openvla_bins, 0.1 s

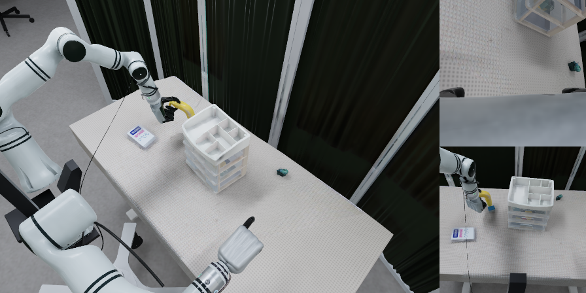R 61 261 817, -4 -6 100, 63 -78 -2, 106, tips -23 66 141, -31 158 141, -33 83 87, -45 85 69, -60 79 59. L -177 -178 1212, 77 -25 58, -39 54 75, 31, tips -11 95 117, 6 122 147, 14 81 85, 30 85 76, 47 83 69. Camera 967, 0 -64 -76

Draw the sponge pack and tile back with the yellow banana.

126 126 130 127 127 127 255 128 128 128 128 128 128 128 128 128 128 128 128 128 128 128 129 127 128 128 128 129 0 128 128 128 128 128 128 128 128 128 128 128 128 128 128 128
